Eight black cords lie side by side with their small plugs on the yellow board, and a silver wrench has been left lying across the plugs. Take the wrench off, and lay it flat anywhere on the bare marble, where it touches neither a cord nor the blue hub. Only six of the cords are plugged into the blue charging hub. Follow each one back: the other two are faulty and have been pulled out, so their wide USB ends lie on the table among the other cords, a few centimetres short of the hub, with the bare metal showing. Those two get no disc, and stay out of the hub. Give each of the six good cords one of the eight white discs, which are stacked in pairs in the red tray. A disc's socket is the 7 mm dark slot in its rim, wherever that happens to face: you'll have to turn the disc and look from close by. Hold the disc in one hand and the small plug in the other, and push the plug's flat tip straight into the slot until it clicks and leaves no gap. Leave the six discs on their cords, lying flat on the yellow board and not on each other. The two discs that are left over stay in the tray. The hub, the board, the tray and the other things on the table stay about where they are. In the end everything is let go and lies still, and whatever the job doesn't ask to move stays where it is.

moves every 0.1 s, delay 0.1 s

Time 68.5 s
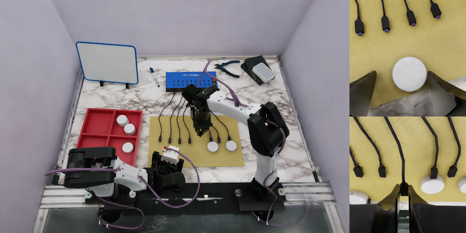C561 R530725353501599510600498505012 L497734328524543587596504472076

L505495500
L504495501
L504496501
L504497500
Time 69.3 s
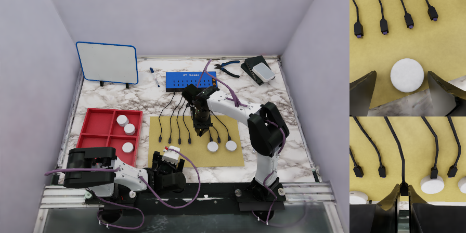C561 R530725353501599510600498505012 L498733328525542587596504471076

hold
hold
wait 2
R500511499499502500490 L499500500500500500460
R500522500499503500490 L500500500500500500460
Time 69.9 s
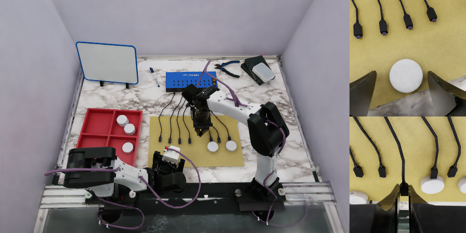C561 R530725353501599510600498505012 L498733328525542587596504471071

R501536499499506500490 L513488505500503498470
R503550496498507499490 L526476509500507497489
R507547492496507497490 L553478517500511497489
R508535492496505497490 L574485523499515498489
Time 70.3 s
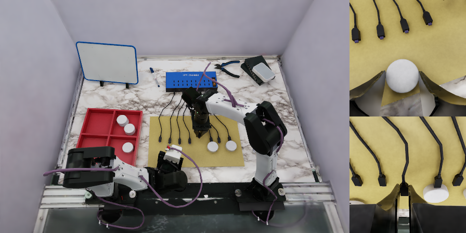C561 R529732353501600510600498503012 L502730329527541587595503469048

R502516498499503500490 L585497527499517500490
R499504501501503501490 L586507528499518502490
R500503499 L561509525499513501490
R502503497 L539507522499508498490
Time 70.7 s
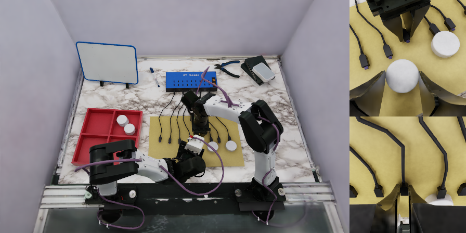C561 R529737354502600509600498502012 L525729338535541584592503460048

R502503497 L515510513499505499490
R502503497 L504514507499504500490
R502503497 L503513500499504500490
R502503497 L503512496498505500490
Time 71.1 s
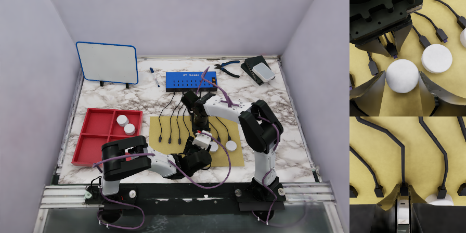C561 R529737354502600510600498501012 L530731342537541583591503458048

R502503497 L502510496498504500490
R503503497 L501510496498504500490
R503503497 L500510496498504501490
R503502497 L500510496498504501490
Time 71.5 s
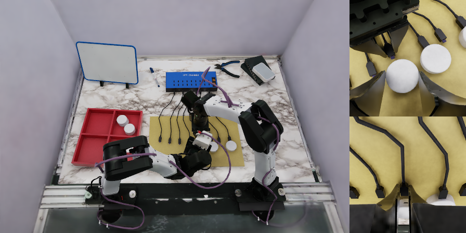C561 R529737354502600510600499499012 L530731342538541583591503458048

R502501498 L500510496498504501490
L500510496498503501490
L499510496498503501490
L498508497
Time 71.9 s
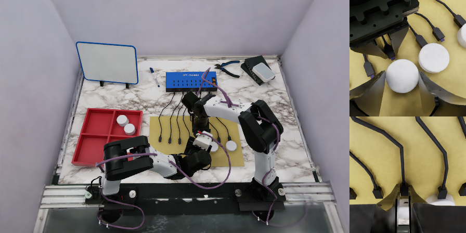C561 R529738353502600509600498499012 L531732342539541582590502456048

L499504499
hold
hold
hold
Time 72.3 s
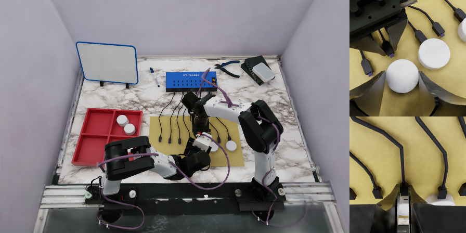C561 R529738353502600509600498499012 L531733341540542581589502454048

hold
R501499497499500500490
R501499494497500500490
R501499491496500500490
R501499491495500500490
R501499490495500500490
R500499491495500501490
R500499492496500501490
R500499493496500501490
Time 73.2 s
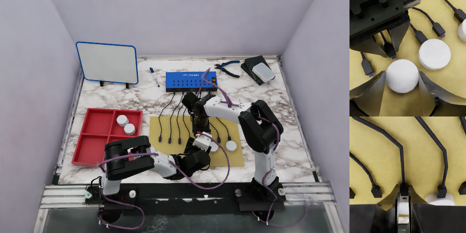C561 R530738352502600508600498499012 L531733341540542581589502454048

R500499494497500501490
R500499494
R500499496
R500499498
